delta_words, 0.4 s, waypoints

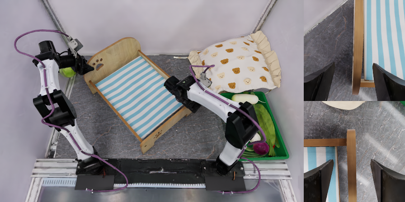R 179 815 453, 50 77 41, 65 -1 -76, 68. L -350 723 641, 69 44 58, 65 -1 -76, 67. Camera 949, -2 87 50, 100 3 0

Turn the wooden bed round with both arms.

R left 2 down 1 tipaway 0 close 3 L near 1 tipaway 0 close 3
